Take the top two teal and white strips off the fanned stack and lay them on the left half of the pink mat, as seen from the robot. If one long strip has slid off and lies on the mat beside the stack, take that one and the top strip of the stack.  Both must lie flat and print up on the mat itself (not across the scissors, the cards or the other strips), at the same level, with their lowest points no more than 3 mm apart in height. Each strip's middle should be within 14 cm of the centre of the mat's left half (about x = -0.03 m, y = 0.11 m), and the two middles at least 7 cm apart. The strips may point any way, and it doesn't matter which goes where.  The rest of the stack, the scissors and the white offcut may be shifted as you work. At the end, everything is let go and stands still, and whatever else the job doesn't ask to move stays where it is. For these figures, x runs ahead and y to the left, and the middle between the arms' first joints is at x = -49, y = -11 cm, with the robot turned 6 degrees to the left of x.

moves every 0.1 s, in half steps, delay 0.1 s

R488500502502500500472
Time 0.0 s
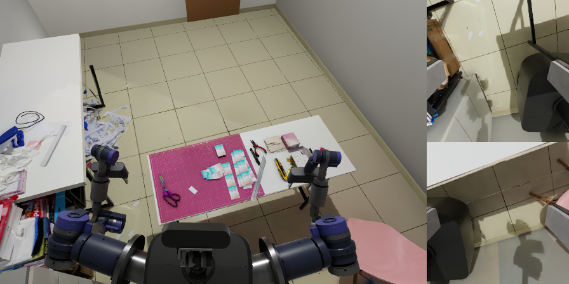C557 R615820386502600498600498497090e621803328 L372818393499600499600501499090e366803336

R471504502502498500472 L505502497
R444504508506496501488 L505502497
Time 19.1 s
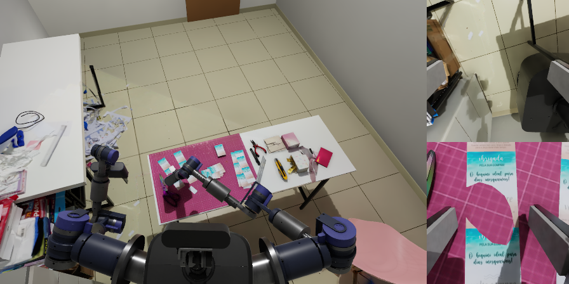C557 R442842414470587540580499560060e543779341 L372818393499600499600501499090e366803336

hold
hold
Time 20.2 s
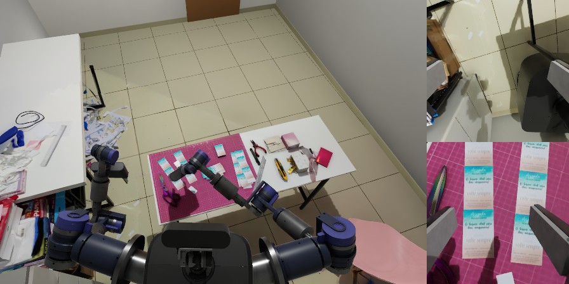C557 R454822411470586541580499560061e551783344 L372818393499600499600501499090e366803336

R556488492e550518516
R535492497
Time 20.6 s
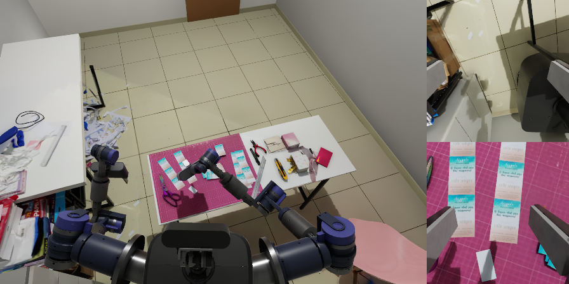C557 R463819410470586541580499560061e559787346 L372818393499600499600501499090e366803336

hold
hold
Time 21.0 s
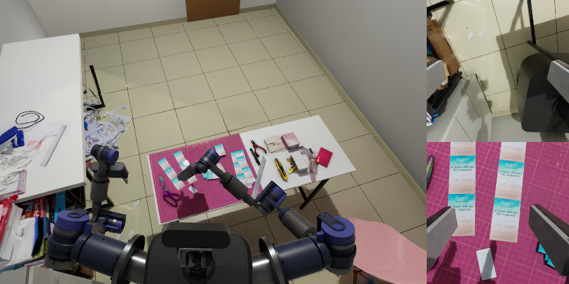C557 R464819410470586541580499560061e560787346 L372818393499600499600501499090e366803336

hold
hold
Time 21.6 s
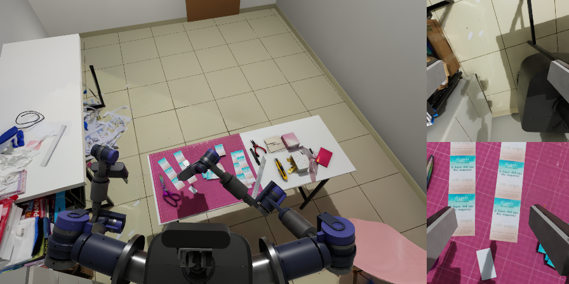C557 R464819410470586541580499560061e560787346 L372818393499600499600501499090e366803336

hold
hold
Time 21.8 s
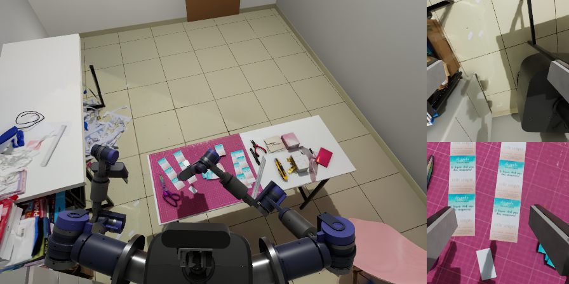C557 R464819410470586541580499560061e560787346 L372818393499600499600501499090e366803336

done
